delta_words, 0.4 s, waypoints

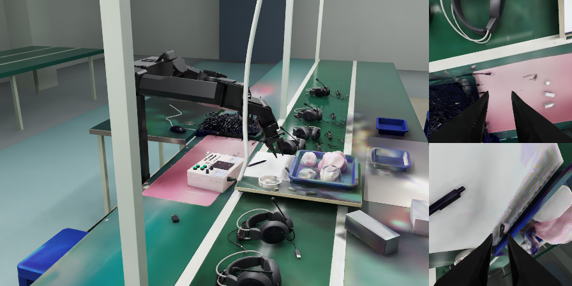R 285 688 1736, 37 91 -20, 92 -33 19, 26. L 182 654 2148, 23 96 -13, -50 0 -87, 40. Camera 812, 0 34 94, 100 0 0

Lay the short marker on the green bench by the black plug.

R right 8 down 2 near 24 tipnear 1 ccw 1 tipright 1 open 1 L right 0 tipaway 0 close 1
